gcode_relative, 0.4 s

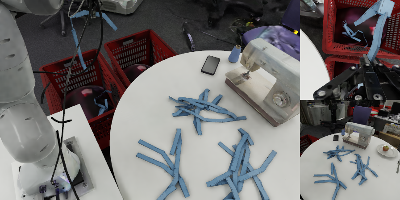R 355 469 368, -19 7 -98, -15 98 10, 4. Camera 144 -432 843, 31 55 -77, 87 -49 0

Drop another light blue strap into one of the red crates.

G91 G1 X-32.0 Y46.9 Z-103.1 A1.5 B2.6 C4.7 S0.0
